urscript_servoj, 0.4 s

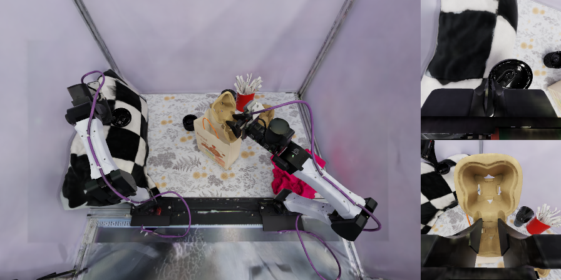R joints 43 54 59 -6 -2 -6, 246 -61 388, 70 72 0, 71 -69 12, 29. L joints 27 82 97 -61 6 6, 316 457 312, 67 23 -71, 32 -95 0, 7. Camera -184 4 957, 51 2 -86, 1 -100 -2
servoj([0.7564, 0.9449, 1.0328, -0.1038, -0.0315, -0.1067]) # right
rq_move(167) # right
servoj([0.4744, 1.4252, 1.6929, -1.0637, 0.1036, 0.1045]) # left
rq_move(234) # left

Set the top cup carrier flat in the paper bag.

servoj([0.7577, 0.9336, 1.0121, -0.0492, -0.0541, -0.1334]) # right
rq_move(255) # right
rq_move(255) # left
